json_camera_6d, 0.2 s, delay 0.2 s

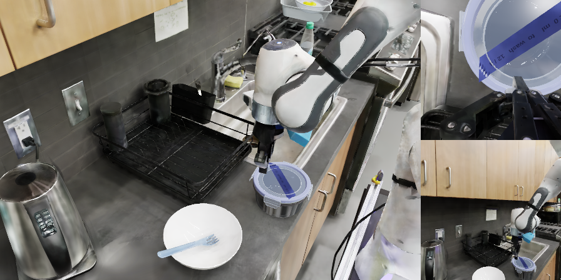R 139 76 950, 0 80 60, -37 56 -74, 0. Camera 726, 0 -80 -60
{"arm": {"position": [0.139, 0.076, 0.950], "rotation": [0.927, 0.224, -0.300, -0.375, 0.562, -0.737], "gripper": 0.000}}

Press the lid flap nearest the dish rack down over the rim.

{"arm": {"position": [0.094, 0.059, 0.955], "rotation": [0.897, 0.266, -0.352, -0.441, 0.538, -0.718], "gripper": 0.000}}
